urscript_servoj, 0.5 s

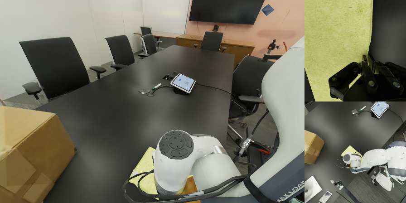R joints 34 38 2 -114 -2 151 36, 475 353 18, -3 0 -100, -2 100 0, 9. Camera 447 515 579, 42 -69 -59, -84 -54 3
servoj([0.5919, 0.6679, 0.0400, -1.9950, -0.0408, 2.6411, 0.6255])
rq_move(228)

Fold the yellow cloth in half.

servoj([0.5892, 0.6638, 0.0407, -1.9832, -0.0663, 2.6418, 0.6408])
rq_move(255)
